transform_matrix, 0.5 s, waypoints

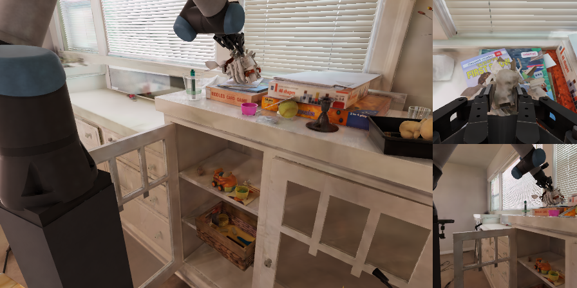R 773 -37 199, 69 -18 -70, -25 -97 0, 29. Camera -224 -439 271, 82 40 -41, 44 -90 0
matrix: 0.674 -0.253 0.694 0.773 -0.173 -0.967 -0.185 -0.037 0.719 0.004 -0.695 0.199; gripper: 0.029

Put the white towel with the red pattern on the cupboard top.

matrix: 0.674 -0.253 0.694 0.774 -0.172 -0.967 -0.186 -0.038 0.719 0.006 -0.695 0.198; gripper: 0.060
